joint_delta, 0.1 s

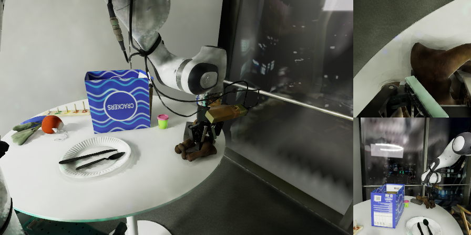R joints -13 19 -10 -117 3 137 -76, 547 -229 29, -1 -1 -100, -78 62 0, 50. Camera -57 -361 435, 83 34 -44, 40 -92 4

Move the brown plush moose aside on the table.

R494493506488504509496459
